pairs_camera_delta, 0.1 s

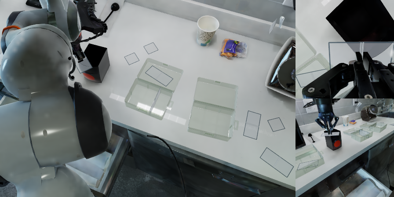R -255 -150 1001, 0 45 89, 51 77 -38, 6. Camera 962, 0 -45 -89

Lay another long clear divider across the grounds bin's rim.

position x=-1 y=+0 z=-2 rotation rx=-0.3 ry=+0.1 rz=+0.1 grip=-6
